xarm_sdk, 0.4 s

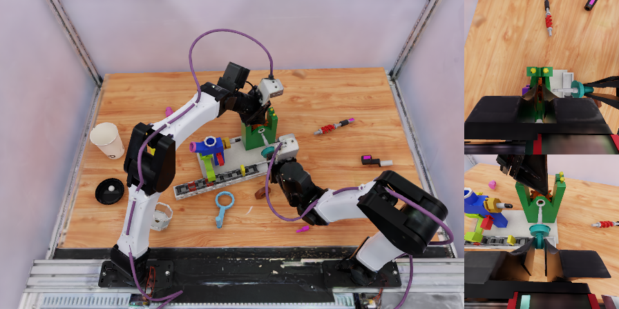R 318 -81 97, 92 29 -25, 30 -95 -1, 17. L 441 -55 131, 23 -72 -65, -95 -30 0, 8. Camera -179 3 955, 51 4 -86, 1 -100 -4
right.set_servo_cartesian([317.8, -81.2, 96.5, -177.6, -75.4, 15.0])
right.set_gripper_position(169)
left.set_servo_cartesian([440.9, -55.1, 131.4, -179.8, -49.5, -72.7])
left.set_gripper_position(77)

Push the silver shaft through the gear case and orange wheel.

right.set_servo_cartesian([320.3, -78.2, 100.4, -140.2, -71.6, -20.8])
right.set_gripper_position(0)
left.set_gripper_position(0)
